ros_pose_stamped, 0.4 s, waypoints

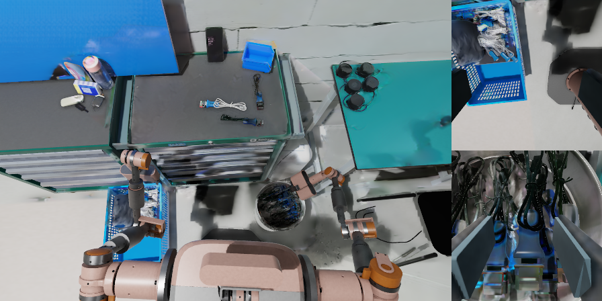R 415 -310 398, -23 56 -80, 92 39 1, 42. L 374 412 700, -6 -1 -100, 0 -100 1, 78. Camera 73 31 1863, 38 2 -93, 4 -100 0
right_pose: {position: {x: 0.4148, y: -0.3098, z: 0.3984}, orientation: {x: -0.522, y: -0.791, z: -0.178, w: 0.265}}
right_gripper: {position: 0.0422}
left_pose: {position: {x: 0.3739, y: 0.4121, z: 0.6996}, orientation: {x: 1.000, y: -0.001, z: -0.028, w: 0.003}}
left_gripper: {position: 0.0779}

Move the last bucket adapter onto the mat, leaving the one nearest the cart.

right_pose: {position: {x: 0.4129, y: -0.3002, z: 0.3475}, orientation: {x: -0.524, y: -0.789, z: -0.179, w: 0.265}}
right_gripper: {position: 0.0420}
left_pose: {position: {x: 0.3742, y: 0.4121, z: 0.6996}, orientation: {x: 1.000, y: -0.001, z: -0.028, w: 0.003}}
